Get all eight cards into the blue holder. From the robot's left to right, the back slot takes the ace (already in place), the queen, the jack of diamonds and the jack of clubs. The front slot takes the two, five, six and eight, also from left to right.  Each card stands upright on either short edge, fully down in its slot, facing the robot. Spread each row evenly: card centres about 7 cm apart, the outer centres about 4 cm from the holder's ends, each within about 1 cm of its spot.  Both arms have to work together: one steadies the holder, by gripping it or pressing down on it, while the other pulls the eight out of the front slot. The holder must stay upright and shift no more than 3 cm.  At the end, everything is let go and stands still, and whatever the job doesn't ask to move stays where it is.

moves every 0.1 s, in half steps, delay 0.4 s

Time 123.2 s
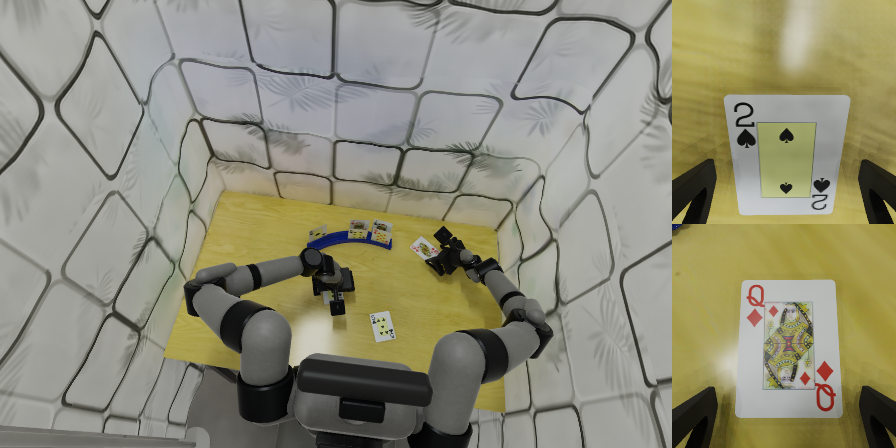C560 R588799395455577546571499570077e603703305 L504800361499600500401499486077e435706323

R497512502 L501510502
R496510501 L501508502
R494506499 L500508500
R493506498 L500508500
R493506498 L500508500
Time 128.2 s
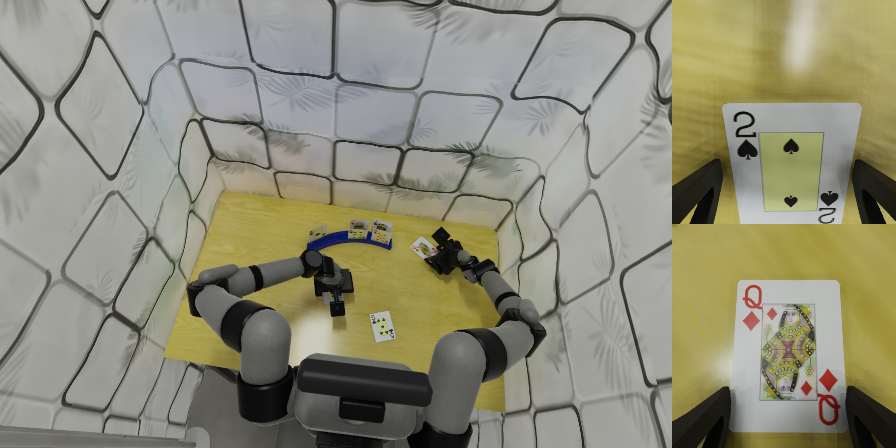C560 R588801395455576547571499570062e601705305 L505802361500600501401500487069e436707323

L497504500500498500495
L497504500499498498495
L497504500499498498495
L499502498499498498495
L499504498500498500507
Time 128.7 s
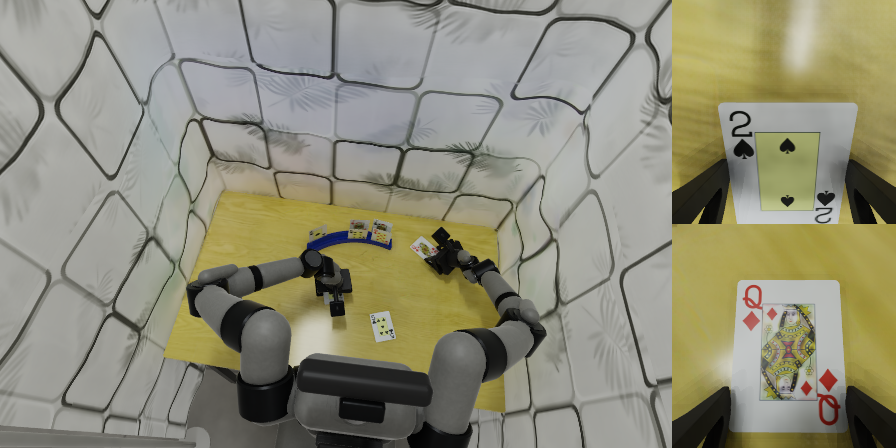C560 R588801395455576547571499570062e601705305 L504802361500600501401500487062e436707323

hold
hold
hold
hold
R500480500500500500504 L499480498499498498504
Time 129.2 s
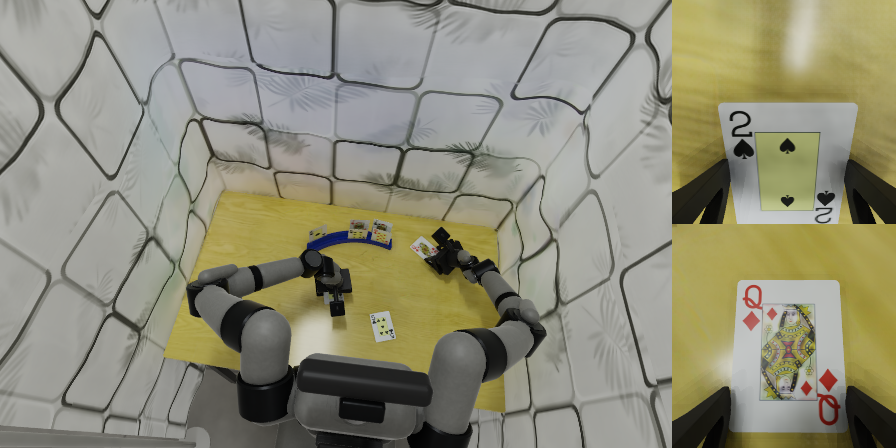C560 R588801395455576547571499570062e602705305 L504802361500600501401500486062e435707323

R499460498 L499460498
R496450495507488489500 L482468499500484500500
R499442498515478481500 L462484507502468503500
R492444493516472478500 L450498498499462506500
R489446493517472479500 L450504491496462505500
R489446496518470478500 L457504487497464502500
R486448495518470478500 L456504489497464502500
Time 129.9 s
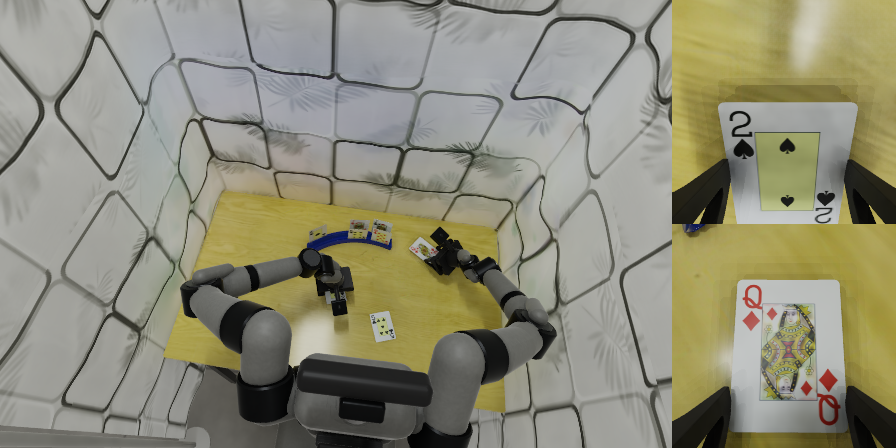C560 R586795392456579544565494576062e604699303 L504797361503600502403503476062e432705321

R483450498517470479500 L459502489497462502500
R480450497517470479500 L459502489498462501500
R479452499517472479500 L460502491498464501500
R476456498518472481500 L457502490498464501500
R476458498520470480500 L460500491498462501500
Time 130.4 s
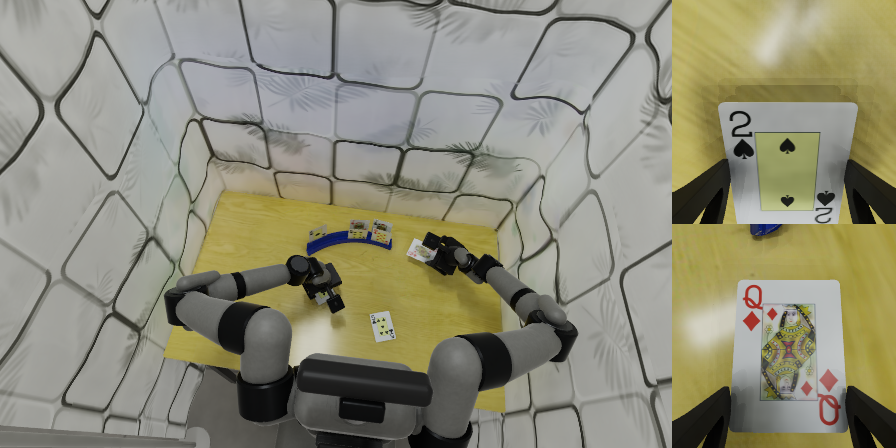C560 R581785388461583541537473589062e608688300 L493797360501600501418501442062e426702316

R475460497518470478500 L461500492498462501500
R470460498517470479500 L475508497500478500500
R470460500517472479500 L488514501500494500500
R471464502518472478500 L498516501
R470468500518472478500 L498516504
